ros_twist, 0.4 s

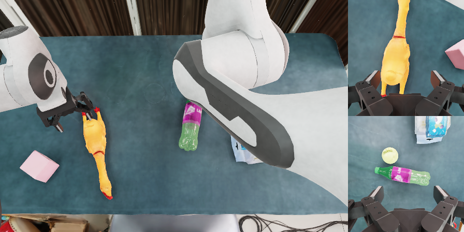R 477 -59 274, 0 0 -100, -100 -9 0, 85. L 409 351 128, -26 -14 -96, -49 87 1, 85. Camera 133 11 875, 39 4 -92, 7 -100 -1

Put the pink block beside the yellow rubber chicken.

right_twist: {linear: {x: 0.000, y: 0.000, z: 0.000}, angular: {x: 0.00, y: 0.00, z: 0.00}}
right_gripper: {position: 0.085}
left_twist: {linear: {x: -0.158, y: 0.194, z: -0.027}, angular: {x: 0.04, y: -0.07, z: 0.80}}
left_gripper: {position: 0.085}
